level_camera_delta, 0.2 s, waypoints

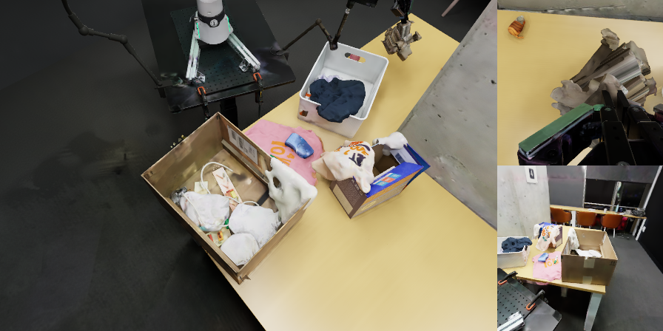R 676 939 1200, 39 83 -41, -72 0 -69, 9. Camera 1221, 0 89 46, 100 0 0

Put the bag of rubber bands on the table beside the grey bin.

R518561506498499498491
